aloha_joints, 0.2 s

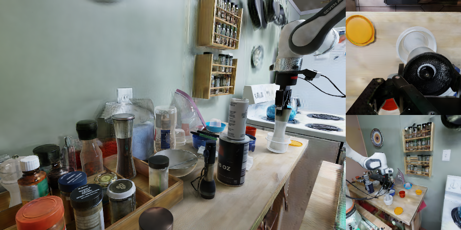R joints -7 -32 -19 -165 -13 135 -14, 301 -128 166, 0 0 -100, 0 100 0, 61. Camera 110 721 313, 68 -70 -22, -72 -70 2
[-0.114, -0.558, -0.324, -2.884, -0.226, 2.348, -0.246, 0.70]

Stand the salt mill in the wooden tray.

[-0.112, -0.697, -0.295, -2.806, -0.210, 2.138, -0.242, 0.46]
